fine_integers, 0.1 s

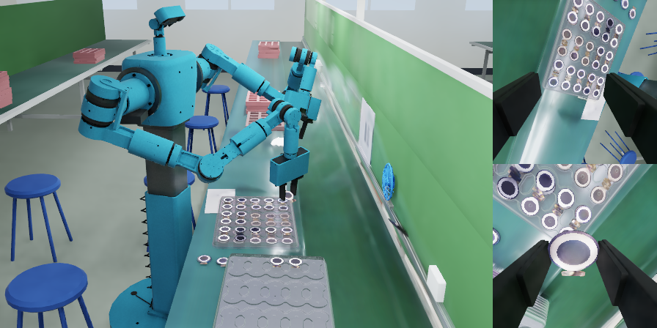R 518 -97 196, -8 20 -98, 53 84 13, 42. L 460 189 324, -13 -37 -92, -74 -58 34, 58. Camera 938 -1680 900, -32 88 -34, 94 34 0
51842,-9671,19609,-8166,-28870,-2567,4193,45970,18926,32447,24841,-11618,467,5820

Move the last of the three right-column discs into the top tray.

52023,-10455,19406,-8559,-28904,-2416,3882,45888,18533,32212,24773,-11663,528,5771
